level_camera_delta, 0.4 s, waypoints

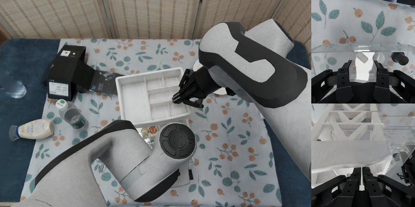R 65 634 289, -60 79 -10, 18 1 -98, 3. L 28 742 129, -3 100 8, -98 -2 -18, 40. Camera 864, -1 92 39, 100 1 0

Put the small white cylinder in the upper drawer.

R501506497498499499497 L504529495501499498501
